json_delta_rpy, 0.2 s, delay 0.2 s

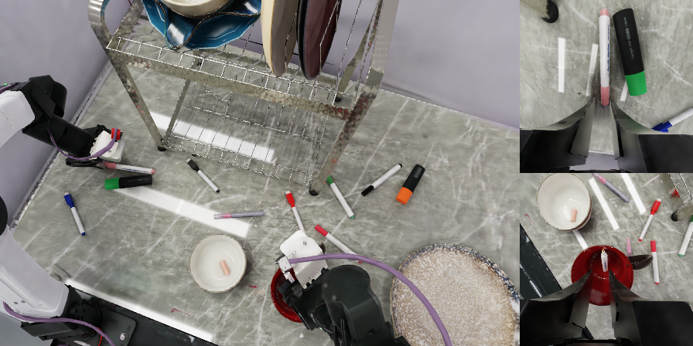R 207 -68 137, 33 61 -72, 87 -49 -2, 28. L 329 431 22, 10 -49 -87, -98 -19 0, 27. Camera 169 -9 760, 32 11 -94, 33 -94 0

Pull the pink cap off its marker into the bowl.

{"left": {"position": {"x": 0.2, "y": 0.6, "z": 0.7}, "grip": 0.31}}
